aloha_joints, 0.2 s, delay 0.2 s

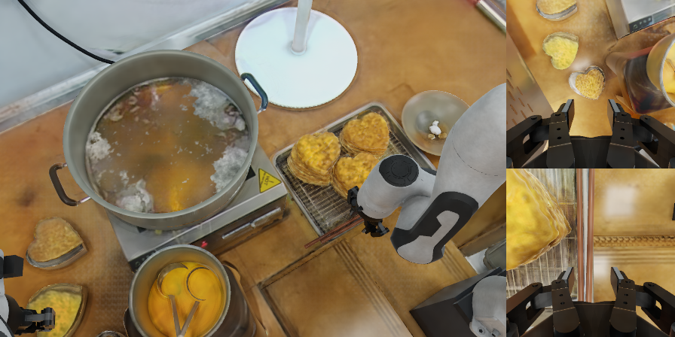R joints 18 25 -1 -157 -17 182 80, 338 -235 83, 0 0 -100, -100 0 0, 45. L joints 4 -21 7 -140 3 120 -13, 421 458 422, 0 0 -100, -39 -92 0, 40. Camera 196 171 1182, 34 -20 -92, -51 -86 0
[0.067, -0.358, 0.129, -2.446, 0.055, 2.090, -0.219, 0.47, 0.320, 0.436, -0.015, -2.736, -0.303, 3.170, 1.398, 0.52]

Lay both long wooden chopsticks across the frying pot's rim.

[0.067, -0.358, 0.129, -2.446, 0.055, 2.090, -0.219, 0.47, 0.350, 0.510, -0.040, -2.702, -0.297, 3.211, 1.406, 0.52]
